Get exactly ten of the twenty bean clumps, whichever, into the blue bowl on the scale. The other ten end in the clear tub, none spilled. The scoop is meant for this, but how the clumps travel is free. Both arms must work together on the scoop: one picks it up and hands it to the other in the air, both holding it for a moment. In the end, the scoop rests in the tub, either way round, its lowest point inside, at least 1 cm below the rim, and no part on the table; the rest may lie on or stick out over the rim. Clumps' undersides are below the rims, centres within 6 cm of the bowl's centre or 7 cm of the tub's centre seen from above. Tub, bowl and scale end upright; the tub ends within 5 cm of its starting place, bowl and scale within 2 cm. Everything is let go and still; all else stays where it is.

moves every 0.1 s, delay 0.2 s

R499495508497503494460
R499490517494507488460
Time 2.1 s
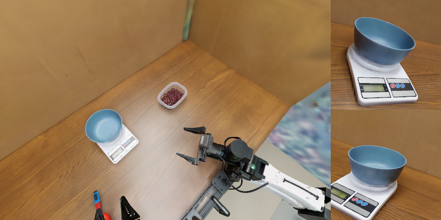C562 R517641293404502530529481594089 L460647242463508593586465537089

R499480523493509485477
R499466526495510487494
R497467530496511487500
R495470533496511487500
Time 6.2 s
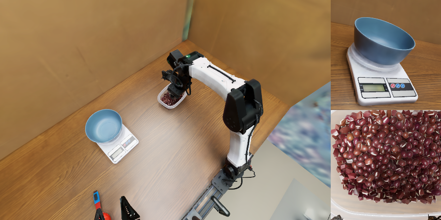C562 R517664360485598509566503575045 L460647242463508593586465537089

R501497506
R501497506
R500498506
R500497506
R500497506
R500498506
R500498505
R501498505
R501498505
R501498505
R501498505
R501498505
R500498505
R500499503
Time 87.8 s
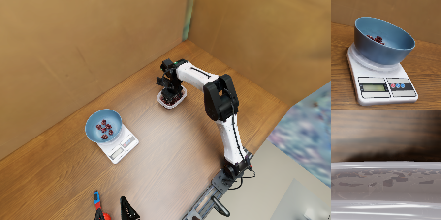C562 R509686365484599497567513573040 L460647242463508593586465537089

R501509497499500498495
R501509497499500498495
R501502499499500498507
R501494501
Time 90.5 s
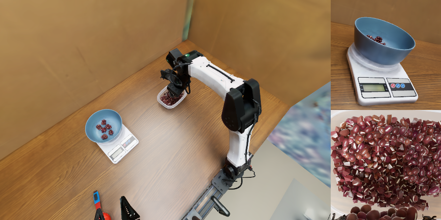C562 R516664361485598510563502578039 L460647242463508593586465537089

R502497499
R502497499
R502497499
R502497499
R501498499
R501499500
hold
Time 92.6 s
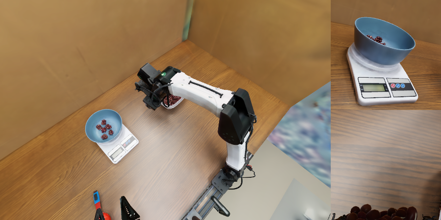C562 R485660343472594517553501585039 L460647242463508593586465537089

R459492483503502507500
R456492485503502507500
R455496486503502507500
R454501486503502506500
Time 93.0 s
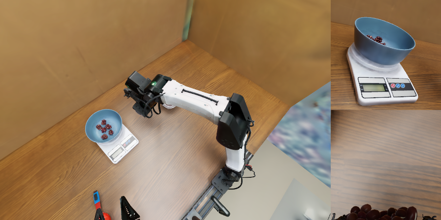C562 R473657333465592520550501586039 L460647242463508593586465537089

R456504484502502505500
R456503484502502505500
R455501485502502506500
R454501485503502506500
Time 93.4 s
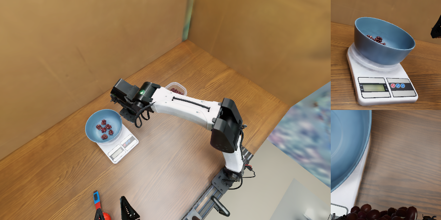C562 R461655327460589522548500588039 L460647242463508593586465537089

R454502484503502506500
R454503484503502506500
R455503484502502506500
R459515487502502505500
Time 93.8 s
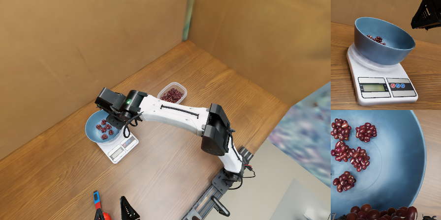C562 R448654321454586524546500589039 L460647242463508593586465537089

R462528490501502503500
R472531495
R480537501
R484534505500503501500
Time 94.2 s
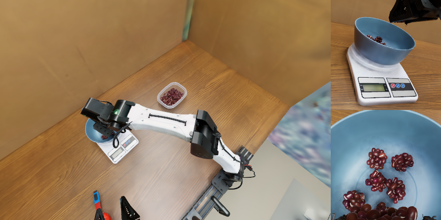C562 R437656315450583525544500590039 L460647242463508593586465537089

R487534505500503501500
R495537503499503497500
R497543503498503495500
R495541504498503495500
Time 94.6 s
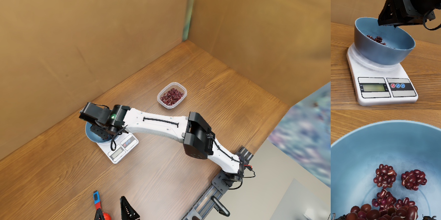C562 R432660316446580526544500590039 L460647242463508593586465537089

R494538504498503496500
R495532504498502497500
R493524504
R492520505
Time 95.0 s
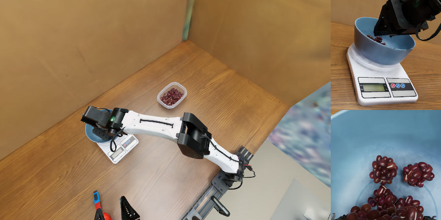C562 R432669316450583526544499590039 L460647242463508593586465537089

R491523506
R490524506
R489521507
R489514507
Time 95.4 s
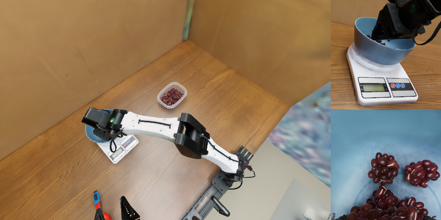C562 R431671316451583526544499590039 L460647242463508593586465537089

R490510506500502502500
R491508506500502502500
R493509506
R494510506
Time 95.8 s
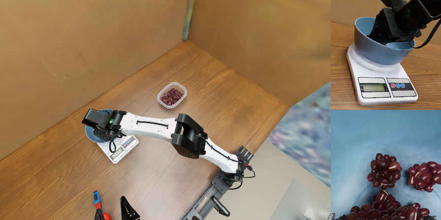C562 R430673316451583525544499590039 L460647242463508593586465537089

R494510506
R494510505
R494510505
R495509505
R495507505
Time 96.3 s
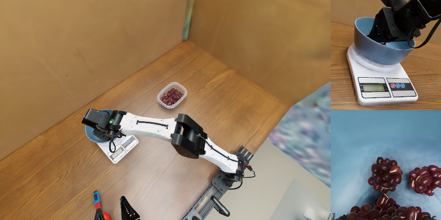C562 R430674317450583526544499590039 L460647242463508593586465537089

R495507505
R496507504
R495507504
R496507504
R496507504
R496507504
R496507504
R496507505
R496507505
R497507503
R497504503
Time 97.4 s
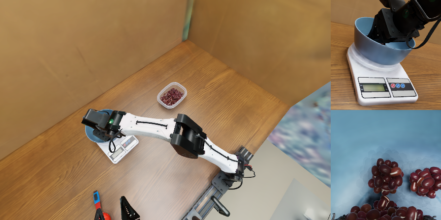C562 R429674317450583526544499590039 L460647242463508593586465537089

R497504503
R497504503
R497504503
R497504503
R497504503499502501514
R497504503499502501511
R498504502499502500505
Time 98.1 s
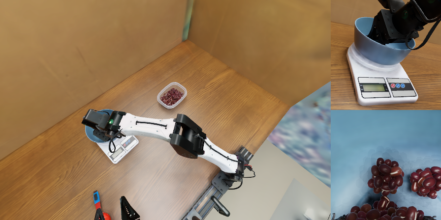C562 R429675317450583526545499590042 L460647242463508593586465537089

R498504501
R499504501
R500505501
R509486497
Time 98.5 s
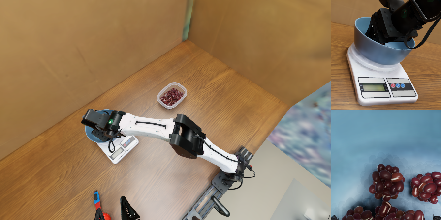C562 R428674317449582526545500589050 L460647242463508593586465537089

R517467493
R522446496500501501500
R522426500501501504500
R528437509501502504500
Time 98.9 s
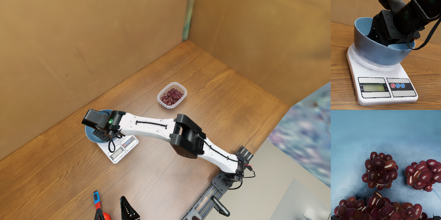C562 R431673316453585525546499589050 L460647242463508593586465537089

R532458517499502502500
R538480523498503498500
R544496525496503494500
R544502521495501494500
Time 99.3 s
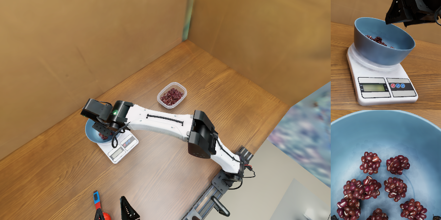C562 R440656320451583528549500587050 L460647242463508593586465537089

R542499518496500495500
R542495517496499496500
R542493517496499497500
R542495517495499497500
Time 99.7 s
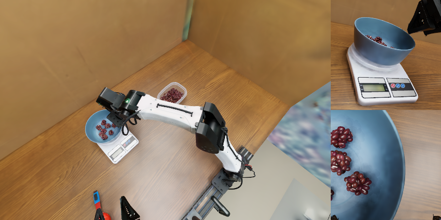C562 R451659328459587527553499585050 L460647242463508593586465537089

R542496517495499496500
R542498516495499496500
R541498515496499496500
R542498514496499496500
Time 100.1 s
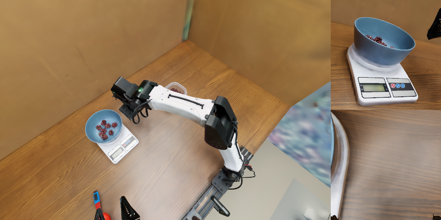C562 R464659336464590525556500583050 L460647242463508593586465537089

R542497514495499496500
R541497514495499497500
R541498515495499497500
R541498514495498497500
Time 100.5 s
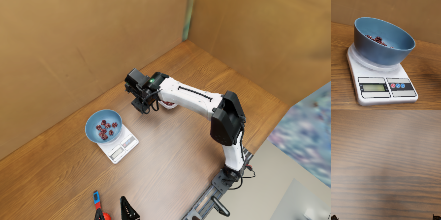C562 R477660343470593523559499581050 L460647242463508593586465537089

R540498513496498497500
R540498513496498497500
R540498513495498497500
R540498513495499497500
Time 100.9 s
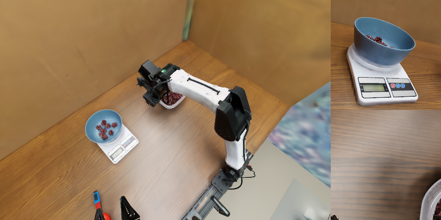C562 R489662351475595520562499579050 L460647242463508593586465537089

R538498514496499497500
R537498515496498498500
R533498514496498498500
R522497510497498500500
